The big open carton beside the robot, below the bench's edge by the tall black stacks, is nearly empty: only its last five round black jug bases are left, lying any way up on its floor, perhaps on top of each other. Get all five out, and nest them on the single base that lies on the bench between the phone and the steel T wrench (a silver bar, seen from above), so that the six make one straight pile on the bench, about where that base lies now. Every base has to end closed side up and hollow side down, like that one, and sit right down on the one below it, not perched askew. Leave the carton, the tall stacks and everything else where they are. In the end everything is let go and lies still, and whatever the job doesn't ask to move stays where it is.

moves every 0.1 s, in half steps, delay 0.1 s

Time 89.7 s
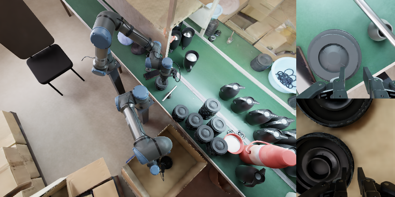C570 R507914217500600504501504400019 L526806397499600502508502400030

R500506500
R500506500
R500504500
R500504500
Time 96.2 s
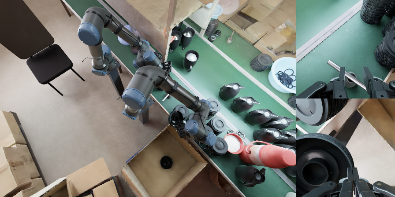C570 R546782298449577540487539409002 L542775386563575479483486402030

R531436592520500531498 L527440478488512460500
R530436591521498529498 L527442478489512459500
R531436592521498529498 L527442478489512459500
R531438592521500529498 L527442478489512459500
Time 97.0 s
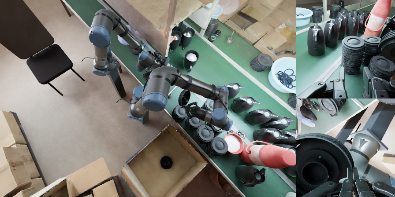C570 R557758332427541554471553421002 L552752378587530460462487408030

R533438590516500523498 L529440479489512459500
R531438592514498522498 L527438478488512460500
R531438592514500519498 L527440478489512459500
R531438592512500518498 L527440478489512459500
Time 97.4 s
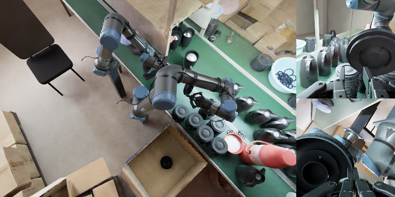C570 R563746348422526557464556425002 L557740374588504452452492412030

R529446581508500513498 L525448481491510464500
R525452573504500508498 L521454483492508470500
R520466552 L516466487493506478500
R515474542 L512474489495506482500
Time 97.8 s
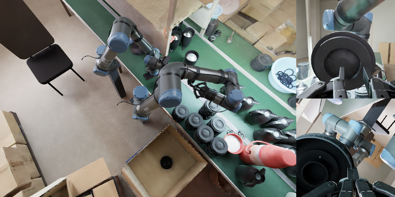C570 R568738362421519558460556428002 L561731371584483448447498415030

R508486520 L506490495497504491500
R503494509 L502498497
hold
hold
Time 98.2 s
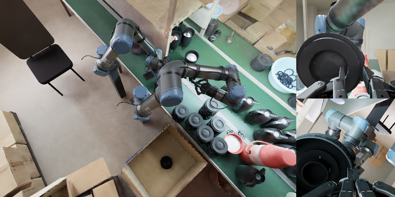C570 R569736364421519558460556428002 L561729370582479446445499416030

hold
L503502499
L504500498
L505498496502500501500
L505498496
L504498498
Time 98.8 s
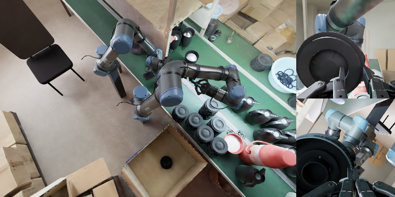C570 R569736364421519558460556428002 L562730370582480446445499416030

L504494498502502501500
L502496497
L502496497
L501496498
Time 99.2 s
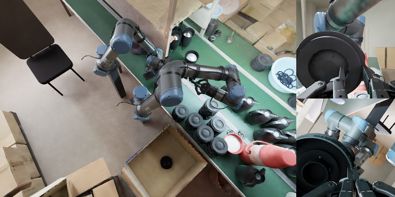C570 R569736364421519558460556428002 L563730369582481445444500417030

L504496498
L504498498
L505498496
L505498496
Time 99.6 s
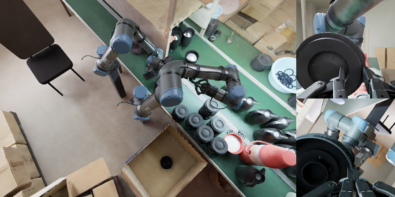C570 R569736364421519558460556428002 L564729369582481445444500417030

L505498496
L504500498
L502500497
L502500497
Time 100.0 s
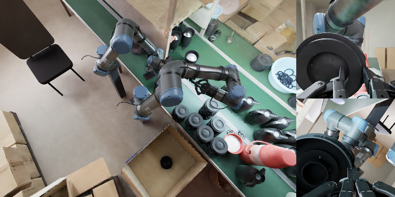C570 R569736364421519558460556428002 L564729368582481445444500417030

L503500495
L504500498
hold
hold
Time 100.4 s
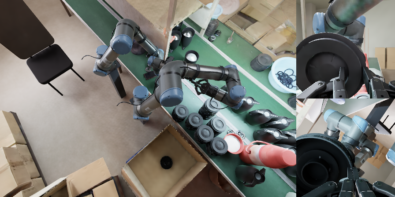C570 R569736364421519558460556428002 L565729368582481445444500417030

hold
L500500500500500500470
L499500502500500500469
L499500502500500500471
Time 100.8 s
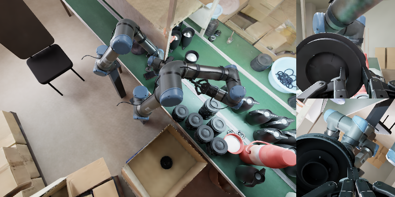C570 R569736364421519558460556428002 L565729368582481445444500417022

L499500502500500500478
L500500500500500500478
L500500500500500500478
R500500500500500500529
R500500500500500500529
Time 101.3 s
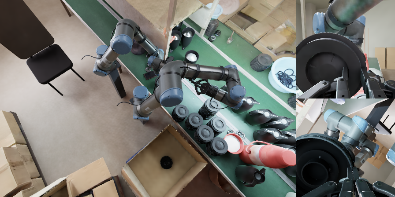C570 R569736364421519558460556428003 L565729368582481445444500417021

R500500500500500500529
R501500498500500500516
R502498497
R503496495
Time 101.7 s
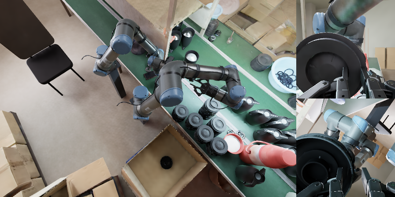C570 R569736364421519558460556428032 L565729368582481445444500417021

R512488486
R520480475
R531468458
R537460450
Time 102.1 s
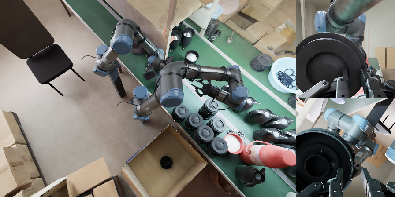C570 R572732360421519558460556428032 L565729368582481445444500417021

R537460450
R533466455
R520482475
R510494490
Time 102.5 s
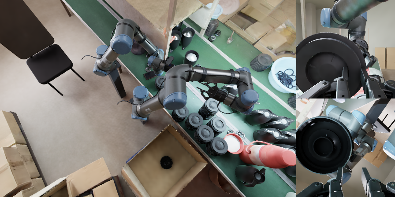C570 R578726352421519558460556428032 L565729368582481445444500417021

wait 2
L500502500
L506506502499498504490
L514514505499496512490
L523526506501496520490
L525532505500494524490
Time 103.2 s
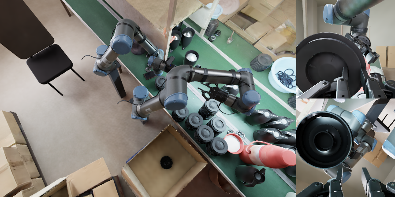C570 R578726352421519558460556428032 L567732368584486447446496416021

L530542506501494530490
L532550510501492534490
L533560513503492538490
L528572516503488541490
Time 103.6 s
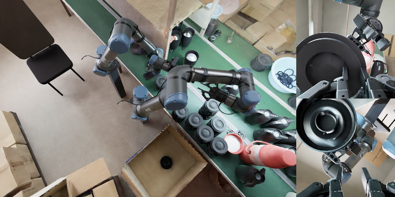C570 R578726352421519558460556428032 L573741370587505451452486414021

L522582518505488545490
L512590518508488549490
L502596521508488552490
L490604525510486553490
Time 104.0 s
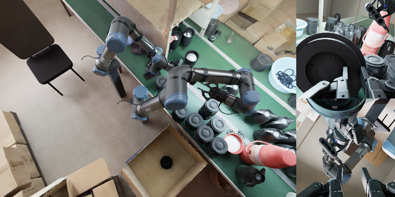C570 R578726352421519558460556428032 L576757374585533458464477409021

L479608527511486554490
L465608529513486555490
L450608531513488555490
L436604533514488553490
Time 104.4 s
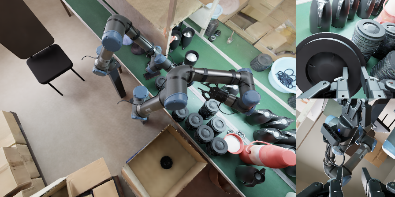C570 R578726352421519558460556428032 L570778379571563469481475405021

L425600536517490553490
L416590537518490551490
L408582539518492551490
L401572539518492549490
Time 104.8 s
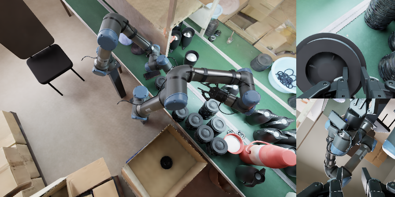C570 R578726352421519558460556428032 L556795386547586481495481402021

L398562539519494547490
L399550537518496541490
L403540535517496539490
L408532531515498535490
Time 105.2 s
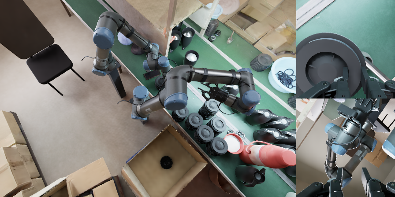C570 R578726352421519558460556428032 L537806393522597493502492400021

L416524530515498532490
L429516526511498527490
L442510521510498521490
L455506515507500515490
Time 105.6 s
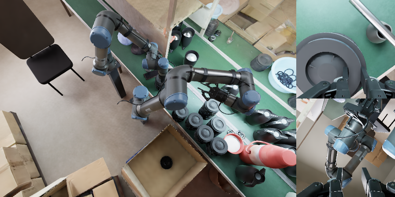C570 R578726352421519558460556428032 L524810398504600501504500400021

L472504510506500509490
L488500504
hold
hold
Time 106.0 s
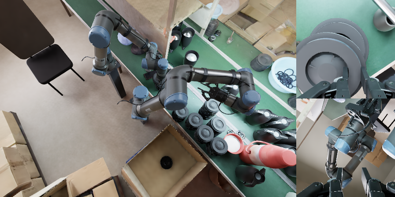C570 R578726352421519558460556428032 L520810399500600503504503400021

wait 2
L513506495
L536520483
L545528480
L532520485
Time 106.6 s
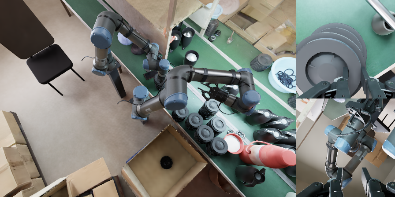C570 R578726352421519558460556428032 L525813397500600503504503400021

L509508497
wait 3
L500502500
L500504500
L500506500
L500508500
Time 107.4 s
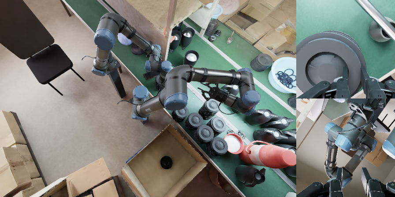C570 R578726352421519558460556428032 L526814396500600503504503400021

L498508499
L498506499
L497504501
L499504502
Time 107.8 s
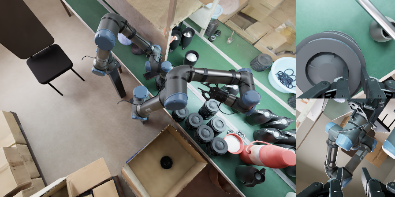C570 R578726352421519558460556428032 L526815396500600503504503400021

L500506500
L500508500
L500506500
L500504500
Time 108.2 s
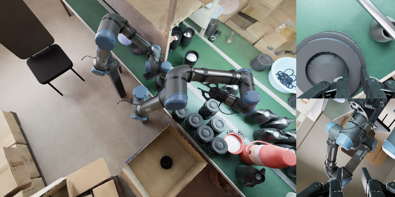C570 R578726352421519558460556428032 L526816396500600503504503400021

L500506500
L500506500
L500504500
L499504502
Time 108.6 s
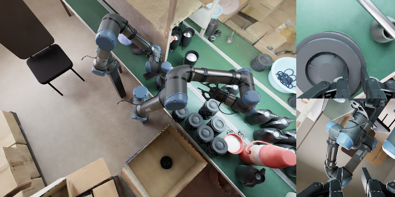C570 R578726352421519558460556428032 L526816396500600503504503400021

L500504500
L498504499
L500500500
L500500500
